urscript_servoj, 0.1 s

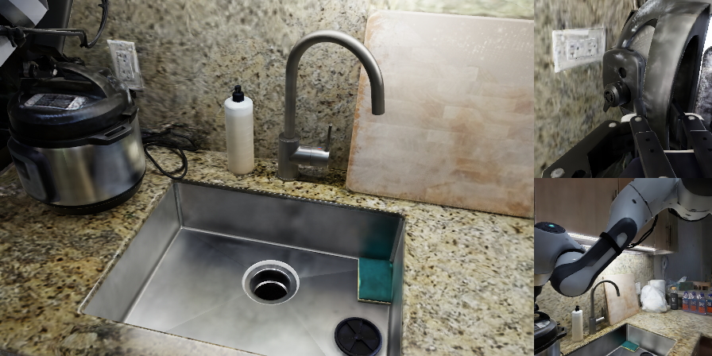R joints 6 8 23 -118 -50 159 -31, 621 338 439, 61 10 -78, -77 -17 -62, 26. Camera -55 -287 787, 77 25 -59, 31 -95 0
servoj([0.1133, 0.1479, 0.3984, -2.0558, -0.8688, 2.7827, -0.5390])
rq_move(181)

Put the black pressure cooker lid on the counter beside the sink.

servoj([0.1012, 0.1284, 0.4152, -2.0548, -0.7913, 2.7725, -0.6460])
rq_move(254)
